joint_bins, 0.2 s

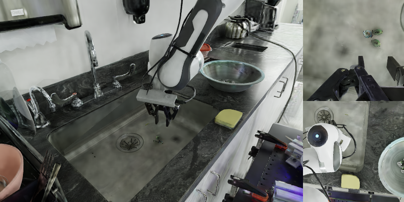R joints 7 27 -1 -129 3 156 79, 534 52 83, 1 0 -100, 98 22 1, 40. Camera 193 590 572, 50 -69 -52, -82 -57 -3

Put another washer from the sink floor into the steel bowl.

129 136 127 132 129 131 130 120
